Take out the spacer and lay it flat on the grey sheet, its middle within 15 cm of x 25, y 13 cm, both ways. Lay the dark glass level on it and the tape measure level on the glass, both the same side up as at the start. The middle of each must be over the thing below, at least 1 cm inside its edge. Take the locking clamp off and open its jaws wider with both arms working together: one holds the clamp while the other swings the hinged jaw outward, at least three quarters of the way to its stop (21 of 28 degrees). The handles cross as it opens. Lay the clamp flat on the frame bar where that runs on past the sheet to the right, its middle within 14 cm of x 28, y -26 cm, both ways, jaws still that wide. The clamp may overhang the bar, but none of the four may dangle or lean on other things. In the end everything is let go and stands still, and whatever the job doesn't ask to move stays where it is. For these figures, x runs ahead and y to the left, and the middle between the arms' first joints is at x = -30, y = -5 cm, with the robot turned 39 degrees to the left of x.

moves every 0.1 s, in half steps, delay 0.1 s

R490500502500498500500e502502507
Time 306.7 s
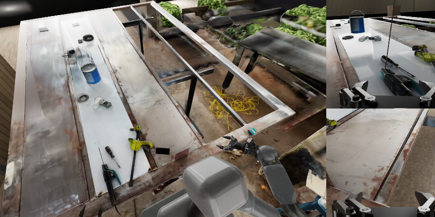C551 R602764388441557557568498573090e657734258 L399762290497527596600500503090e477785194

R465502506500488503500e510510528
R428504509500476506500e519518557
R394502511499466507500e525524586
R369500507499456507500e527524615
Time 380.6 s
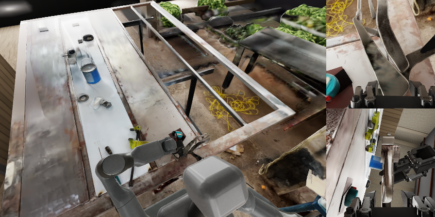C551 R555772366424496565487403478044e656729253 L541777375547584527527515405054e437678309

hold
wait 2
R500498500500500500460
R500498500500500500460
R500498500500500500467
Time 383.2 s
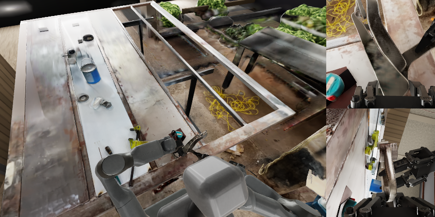C551 R554771371410502544488403480014e663726268 L540776377547584529528517406053e437678309

R506496532500486494490 L506502490
R508494531501486493490 L506502490
R505494531501484493490 L508500491
R505494531501484496490e512476574 L508500491
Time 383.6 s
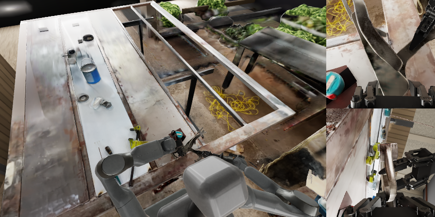C551 R554770373405507531487403480014e665724279 L540776377546584529529517406053e437678309

R502494531501484496490e510470579 L508500491
R500496530500484494490 L508500491
R502496525501492496490 L508500491
R504496520 L509498492
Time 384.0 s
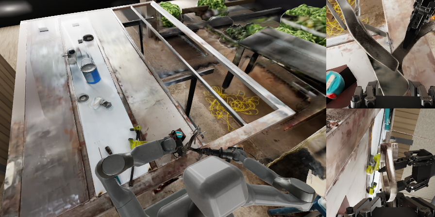C551 R553770376402509519487403480015e667721290 L539776377546584529529517406053e437678309

R508498512 L511498491
R508498509e501478508 L511498491
R509498505e502472510 L511498491
R507500504 L508498494
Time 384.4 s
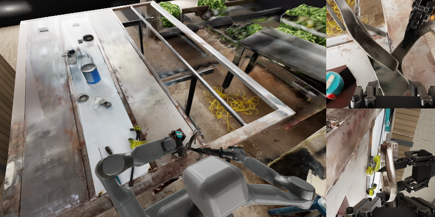C551 R554770375402509519487403479015e667719291 L540776377546584529528517406053e437678309

R507500504 L507498495
R507500504 L504498498
R505498507e499484507 L504498501
R503498508e499484510 L503498503
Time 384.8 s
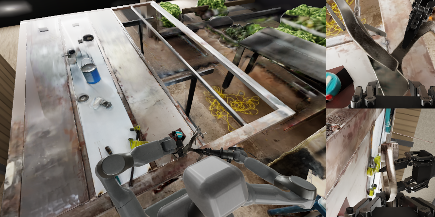C551 R555770374402509520486403479015e667717291 L541777375547584528528516405053e437678309

R502500510 L500498503
R502498510
R502498510
R502498510
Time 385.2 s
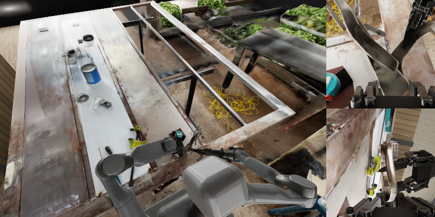C551 R555770374402509520486403479015e667715293 L541777376547584528528516405053e437678309

R502498510
R502498510
R502498510
R502498510
R502498510
R502498510
R502498510
R502498513500498500490
R501498514499494499490
R500498516500492497490
R500498516500490497490e497484543
R501498514501494499490e498484533
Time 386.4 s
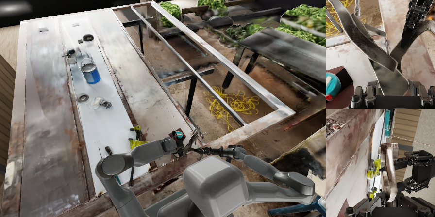C551 R555770376401511513487403480015e667715296 L541776376547584528528516405053e437678309

R501500511
R501500508
R501500508
R502498507
R502498507
R502498507
R502498507
R502498507
R502498507
R502498507
R502498507
R501498508
R502498507 L501500499500500500520
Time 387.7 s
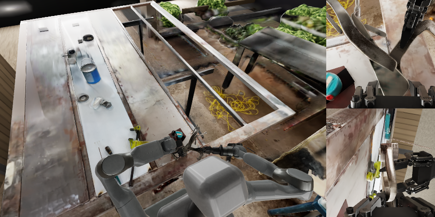C551 R554770376401511512487403480015e667713300 L540776376547584528528516405053e437678309

R502498507 L501500499500500500520
R502498507 L501500499500502500518
R502498507 L491504508500498503505
R502498507 L489504509
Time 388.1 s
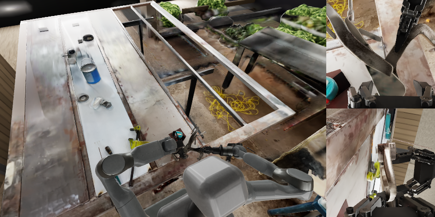C551 R554770376401511512486403479014e667713300 L542776374548584527527515405072e437678309

R502498504 L491502508
R502500504 L495502506
R502500504 L496500504
hold
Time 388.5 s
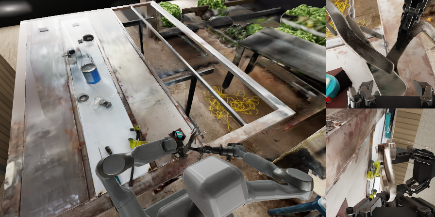C551 R554770377401511513487403479014e667713300 L541776375547584527528515405072e437677309

hold
hold
L477466490e484476473
L438402467e458434418
L434384460e454426401
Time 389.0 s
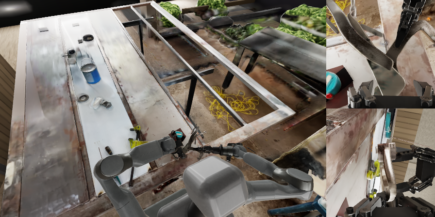C551 R555770377401511513487403479014e667713300 L535768372547584526528514405072e434674305

L469434478e478460443
L499488486
L504502493
L501502496
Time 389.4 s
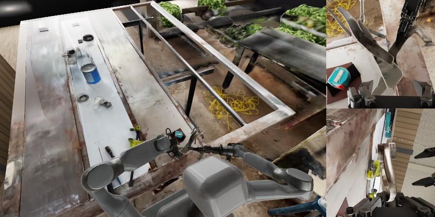C551 R555770377401511513487403479014e667713300 L531760370547584528528516405072e430667295

L501500496
hold
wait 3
R528502517496510504490e502502483
R601512555487538515490e502510443
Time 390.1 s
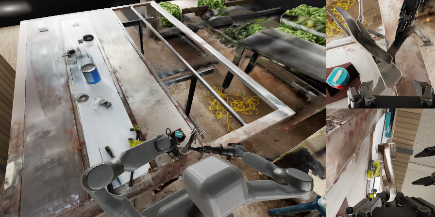C551 R556770378402510514487403480014e667714296 L531760370547584527528515405072e430667295

R699532586478572528490e499520395
R780562579474594536490e492534364
R805588533474598538490e480546360
R767598482479586532490e473548377
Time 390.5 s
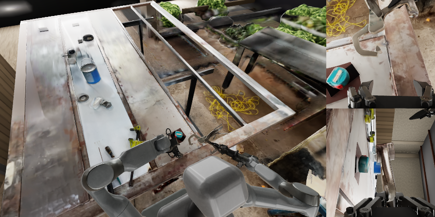C551 R605779392426494567507400499013e665719279 L531760369547584527528515405072e430667295

R669576463487556521490e477536418
R565534475495522509490e488518462
R507500493
R496492499
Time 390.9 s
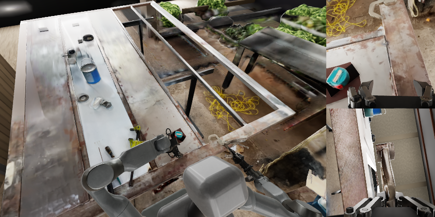C551 R626790387446494584515401502013e662724266 L531760369547584527528515405072e430667295

R496494499
R497496497
R497496497
R497496497
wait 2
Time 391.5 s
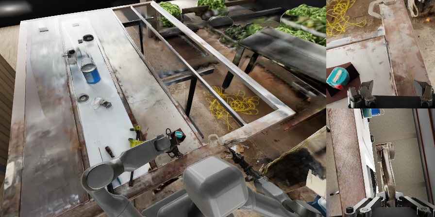C551 R626789387445493583516401502013e662724266 L531760369547584527528515405072e430667295

hold
hold
R500514500e502506510
R500538500e506518529
R499548501e508520534
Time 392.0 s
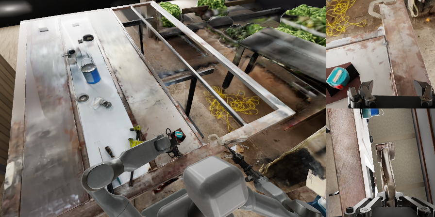C551 R626791386446492584516401501013e663725267 L531760369547584527528515405072e430667295

R496530502e504512522
R497508503
hold
hold
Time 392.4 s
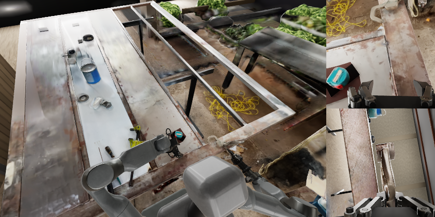C551 R626795387445493583516401502013e663727271 L531760369547584527528515405072e430667295

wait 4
R500502500500500500537
R500500500500500500537
R500504497499500499530
R498510496497500497511
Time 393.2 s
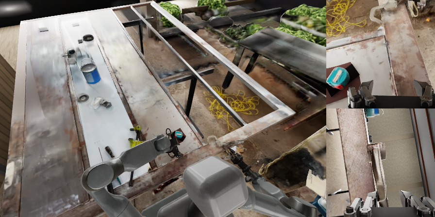C551 R626793387446491583517401500043e663727271 L531760369547584527528515405072e430667295

R500512494
R501510496
R501508496
R500506497
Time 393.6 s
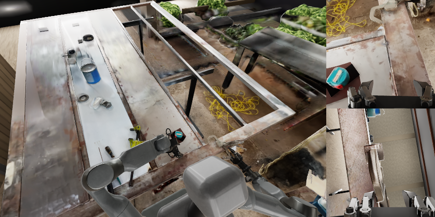C551 R626794387446492583516401501049e663727271 L531760369547584527528515405072e430667295

R501504499
hold
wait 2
R524504467e495500482
R566508404e482496444
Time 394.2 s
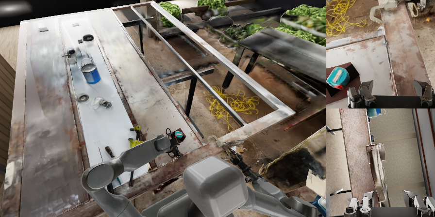C551 R626795386445492583516401501049e663727269 L531760369547584527528515405072e430667295

R585510386e479494433
R557510436e486498461
R518502486
R499496501
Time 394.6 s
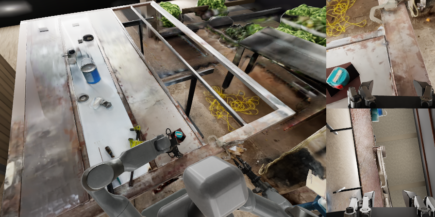C551 R637797370446493584515401502049e660726261 L531760369547584527528515405072e430667295

R497496503
R497496503
R499496501
R499496501
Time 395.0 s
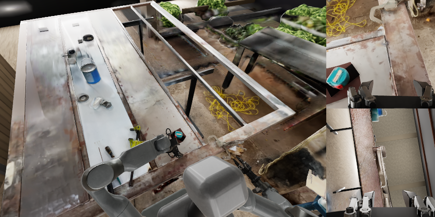C551 R637797370446493584515401502049e660726261 L531760369547584527528515405072e430667295

hold
hold
hold
hold
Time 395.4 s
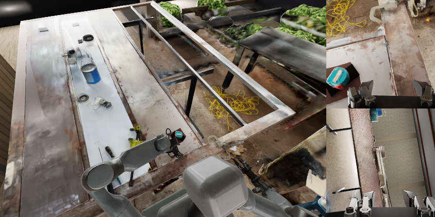C551 R637796370446493584516401502049e660726261 L531760369547584527528515405072e430667295

hold
hold
hold
hold
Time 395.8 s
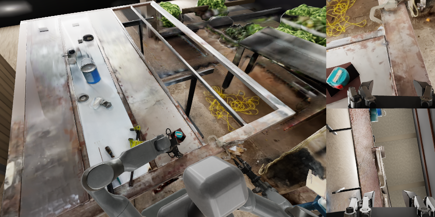C551 R637796370446493584516401501049e660726261 L531760369547584527528515405072e430667295

done
